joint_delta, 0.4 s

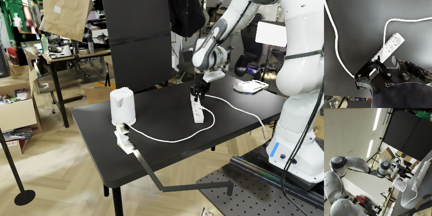R joints -5 24 4 -129 -3 153 -4, 543 -8 101, 0 0 -100, -9 100 0, 50. Camera -342 790 680, 75 -46 -48, -52 -85 0

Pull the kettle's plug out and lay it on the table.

R501508499508499499500499
